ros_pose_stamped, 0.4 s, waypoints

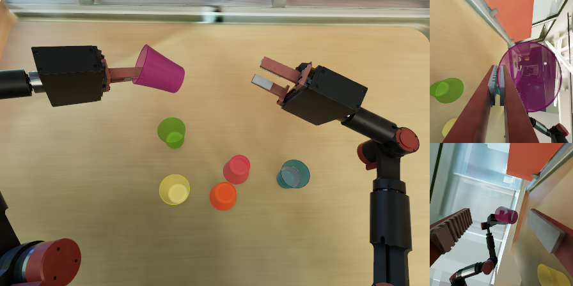R 567 -53 314, 43 90 11, 26 -1 -97, 69. L 591 193 278, 36 -86 -35, -12 -42 90, 4. Camera 297 60 682, 34 -5 -94, -2 -100 4
right_pose: {position: {x: 0.5670, y: -0.0526, z: 0.3135}, orientation: {x: -0.664, y: 0.072, z: -0.250, w: 0.701}}
right_gripper: {position: 0.0694}
left_pose: {position: {x: 0.5906, y: 0.1933, z: 0.2780}, orientation: {x: 0.821, y: 0.051, z: 0.188, w: 0.537}}
left_gripper: {position: 0.0035}

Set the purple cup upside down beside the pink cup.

right_gripper: {position: 0.0700}
left_pose: {position: {x: 0.5765, y: 0.1034, z: 0.2838}, orientation: {x: 0.699, y: 0.115, z: 0.163, w: 0.686}}
left_gripper: {position: 0.0000}
